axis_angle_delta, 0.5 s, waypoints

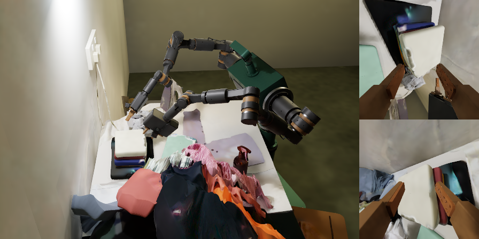R 713 -82 204, 70 28 -66, -24 -77 -59, 40. L 650 94 210, 47 -41 -78, 77 -24 59, 42. Camera 996 1472 1264, -28 -77 -56, -94 34 0

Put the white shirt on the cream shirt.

right position: 2.5 -14.5 1.0; rotation: 0.09 -0.70 0.71 8.4; gripper: 4.0
left position: 0.0 0.0 0.3; rotation: -0.52 -0.84 0.17 0.1; gripper: 4.2
